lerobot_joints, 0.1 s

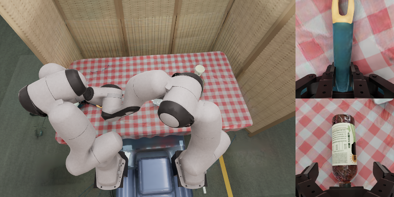R joints 37 23 23 -116 -40 122 87, 353 193 136, 29 -31 -90, -72 -69 0, 85. L joints 31 21 -5 -141 5 162 90, 431 454 23, 0 0 -100, -92 39 0, 19. Camera -136 11 1120, 47 0 -88, -1 -100 0
{"right_j1.pos": 37.3, "right_j2.pos": 22.5, "right_j3.pos": 23.4, "right_j4.pos": -116.0, "right_j5.pos": -39.7, "right_j6.pos": 121.8, "right_j7.pos": 86.9, "right_grip.pos": 99, "left_j1.pos": 30.7, "left_j2.pos": 21.2, "left_j3.pos": -4.6, "left_j4.pos": -140.6, "left_j5.pos": 4.9, "left_j6.pos": 161.9, "left_j7.pos": 90.1, "left_grip.pos": 22}

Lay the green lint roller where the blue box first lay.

{"right_j1.pos": 37.3, "right_j2.pos": 22.5, "right_j3.pos": 23.4, "right_j4.pos": -116.1, "right_j5.pos": -39.7, "right_j6.pos": 121.8, "right_j7.pos": 86.9, "right_grip.pos": 100, "left_j1.pos": 30.7, "left_j2.pos": 21.2, "left_j3.pos": -4.6, "left_j4.pos": -140.6, "left_j5.pos": 4.9, "left_j6.pos": 161.9, "left_j7.pos": 90.1, "left_grip.pos": 7}
